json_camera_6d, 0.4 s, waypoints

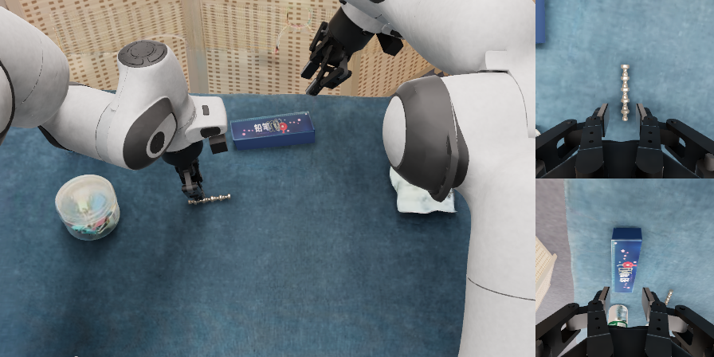R 82 -184 1136, -49 58 65, 17 79 -59, 38. L -130 11 1116, 13 57 81, 17 80 -58, 32. Camera 961, 0 -59 -81
{"right": {"position": [0.082, -0.184, 1.136], "rotation": [0.855, 0.176, 0.487, 0.171, 0.792, -0.586], "gripper": 0.038}, "left": {"position": [-0.130, 0.011, 1.116], "rotation": [0.976, -0.218, -0.006, 0.175, 0.796, -0.580], "gripper": 0.032}}

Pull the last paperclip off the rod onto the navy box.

{"right": {"position": [0.082, -0.184, 1.136], "rotation": [0.856, 0.175, 0.487, 0.171, 0.792, -0.586], "gripper": 0.038}, "left": {"position": [-0.130, -0.015, 1.076], "rotation": [0.976, -0.219, -0.007, 0.173, 0.793, -0.584], "gripper": 0.032}}
